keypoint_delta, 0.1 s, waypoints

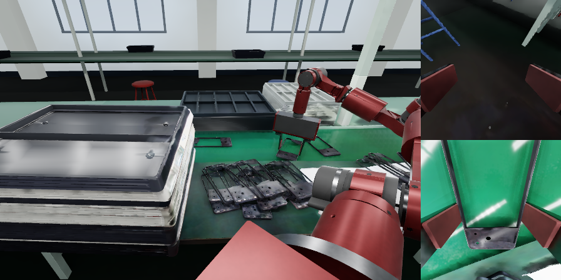R 334 450 707, 0 100 0, 85 0 -53, 77. L -675 813 9, -55 66 52, 68 -1 73, 91. Base. Head -48 30. Camera 456, 0 50 87, 100 0 0

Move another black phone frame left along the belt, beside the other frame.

R501482499505499497493500506 L500501500497499497503500504 B500500500 E501499
